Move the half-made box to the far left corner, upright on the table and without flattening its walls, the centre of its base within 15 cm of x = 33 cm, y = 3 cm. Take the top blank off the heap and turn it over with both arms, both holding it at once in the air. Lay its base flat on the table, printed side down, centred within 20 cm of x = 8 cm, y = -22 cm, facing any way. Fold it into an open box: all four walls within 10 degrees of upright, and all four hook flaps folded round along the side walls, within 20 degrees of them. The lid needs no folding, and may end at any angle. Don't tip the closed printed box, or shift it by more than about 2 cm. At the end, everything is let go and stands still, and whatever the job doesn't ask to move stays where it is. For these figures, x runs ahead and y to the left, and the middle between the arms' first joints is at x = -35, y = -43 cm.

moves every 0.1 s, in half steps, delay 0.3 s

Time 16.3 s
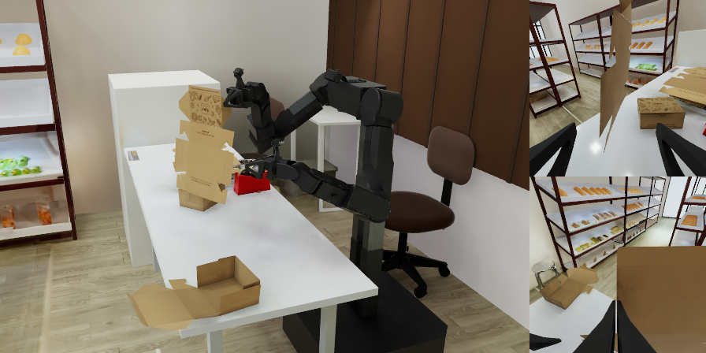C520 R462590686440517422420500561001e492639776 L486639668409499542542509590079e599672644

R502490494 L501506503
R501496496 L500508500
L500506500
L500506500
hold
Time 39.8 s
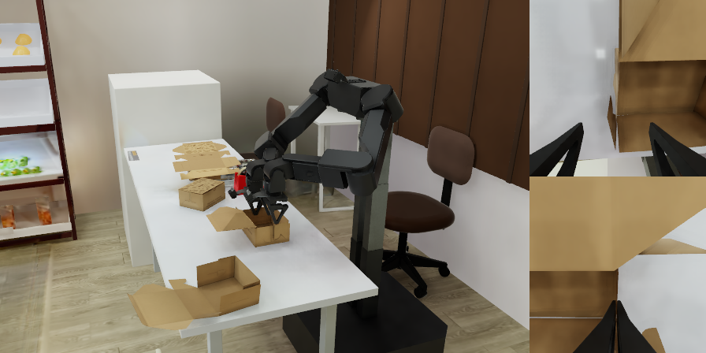C520 R490695678499600500465500594004e499640749 L507681639498600505465495594065e573619605

R534402500466490511492e462468550 L497546508497500497480e477502511
R541410515456486516492 L497534501497502497484
R575448545450486507488 L487512500497500501493
R591468553445486503493 L492506504
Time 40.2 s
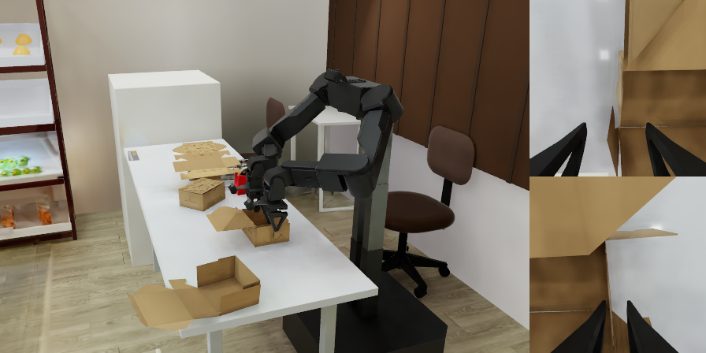C520 R490689681496600495469503595019e497639754 L508690640500600501465499594054e571621606

R590486544443484498493 L493504508500502500460
R576498537443482498500e607610631 L495504507500502500460
R566516535446486495500e623596629 L496504505500502500474e487488501
R553524536449488498500 L494504504500500500494e487486501
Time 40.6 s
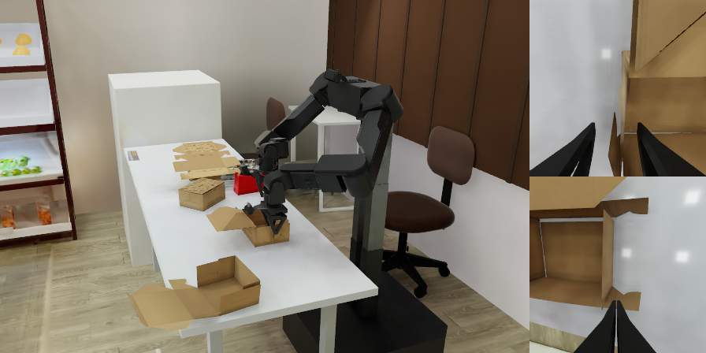C520 R499681690489593464461529587000e500649775 L507693639500600500465500594034e569621606

R536550513462492494500 L501504498
R517574494477496492500
R477560475488500493500
R455538471494502493500
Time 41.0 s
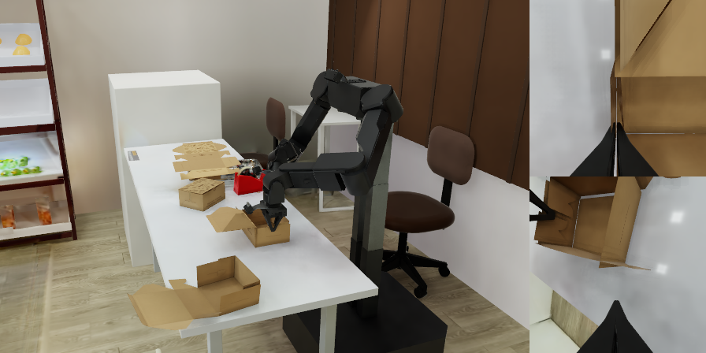C520 R511687697496574433451558566000e522666799 L507693640499600500465499594001e568619606

R443506458494502498500
R436484442493502502500
R444470432491500501500
R455476432494500500500
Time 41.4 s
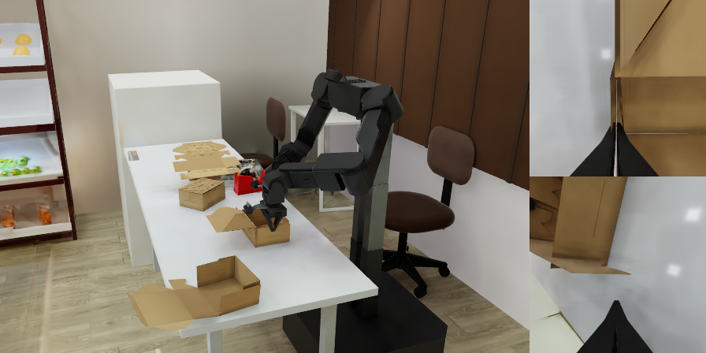C520 R508700696500570429453563562000e528668803 L507693640500600500465500594001e568619607

R477476436494498500500e489506438 Le492488499
R491470437494498500500e496508441 Le492488499
R476448472495500490500 L503504499
R451426505501500481500
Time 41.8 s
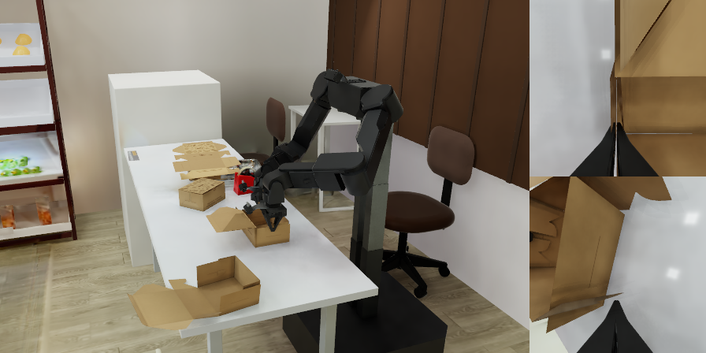C520 R497699688500570429453563562000e522667795 L506693640499600501464499593001e568619607

R414416519501504481500
R403424526502504482500
R398448522508504477500
R396456515510504474500
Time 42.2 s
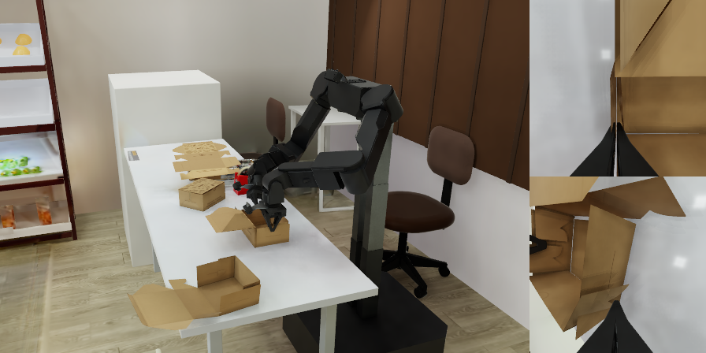C520 R493692686510571430459567562000e517665790 L506693640499600500464500593001e567618607

R396484493506506483500
R403510475501506492500
R440542454499502491500
R469552435498500493500
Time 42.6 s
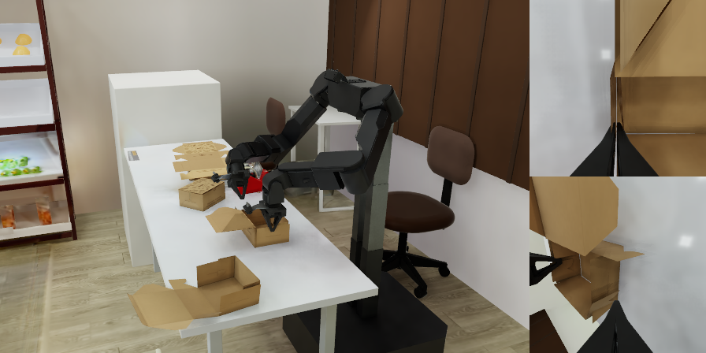C520 R474684692521573435471568567000e505655788 L506693640499600500464500593001e567618607

R507554424
R531554422
R564532449498494499500
R583510477497494497500
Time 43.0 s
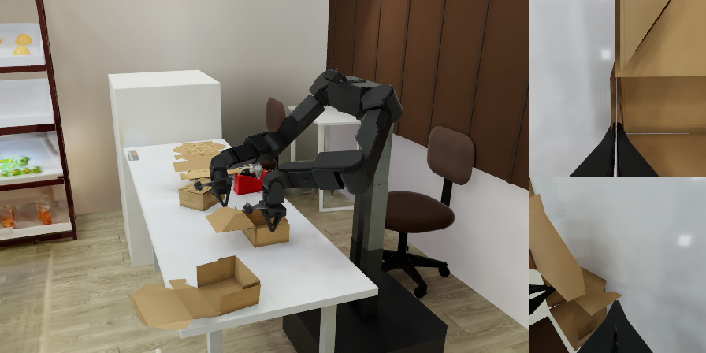C520 R460693688521573435476568569000e500650779 L506693640499600500464500593001e567618607

R590492486496494500500
R578484490497496503500
R566472477494494504500
R561470467492494504500
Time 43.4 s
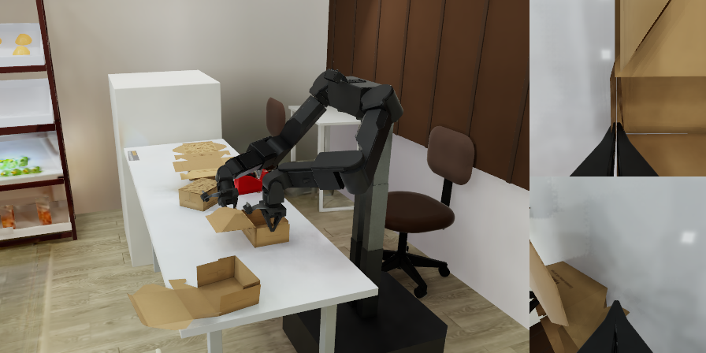C520 R470700682523573436477568569000e504654775 L506693640499600500464500593001e567618607

R552472468495496502500
R550472467496496500500
R540450489514496509514
R533430510534494517507
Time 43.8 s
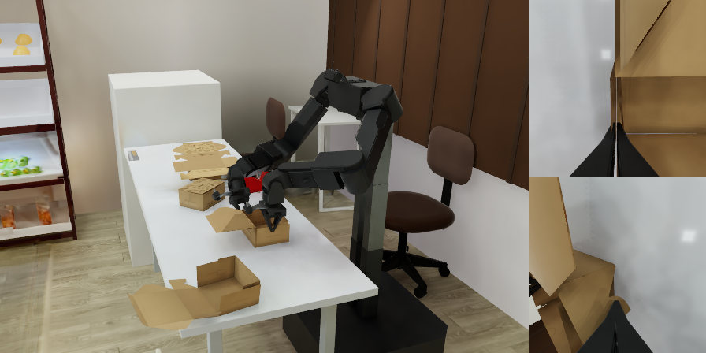C520 R480698681523573436477568569000e508658778 L506693640499600500464500593001e567618607

R533408491537488522521
R516406480536492528515
R527428467536492524531
R543446458537488520523
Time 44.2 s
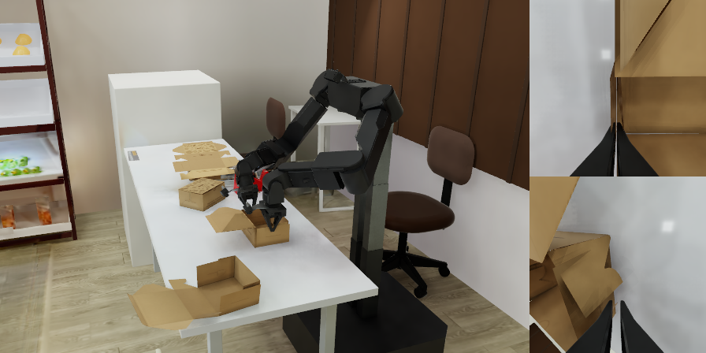C520 R487694685520586452476551582010e506655776 L506693640499600500464500593001e567618607

R541460447536488518534e456388382
R526472448537490520524e471384376
R505482468524494515513
R510492474504494506500
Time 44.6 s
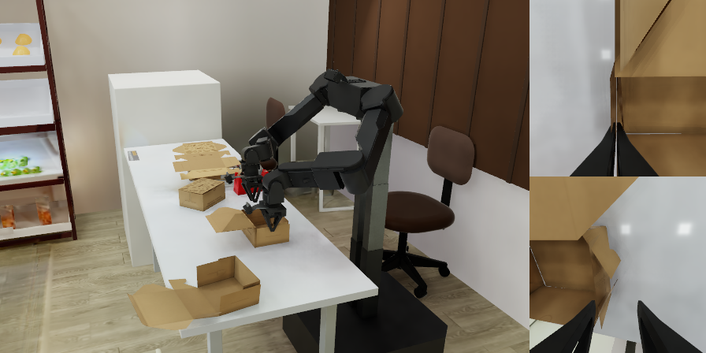C520 R490683684508598481470520593047e494638764 L506693640499600500464500593001e567618607

R516498485
R517498487
R515498488
R516498487
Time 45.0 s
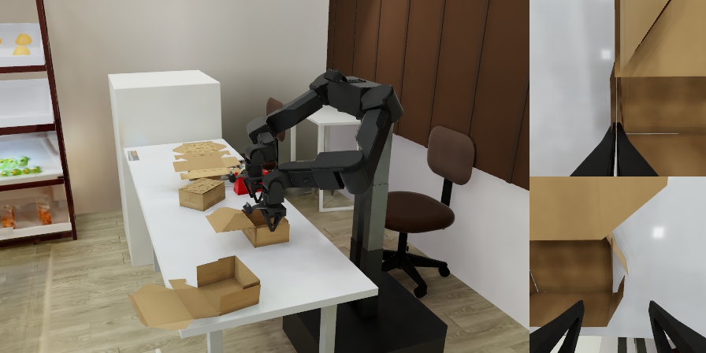C520 R490681680500600496466504594065e490625751 L506693640499600500464500593001e567618607

R515496488
R510494489
R508494490
R507496492
R507498494
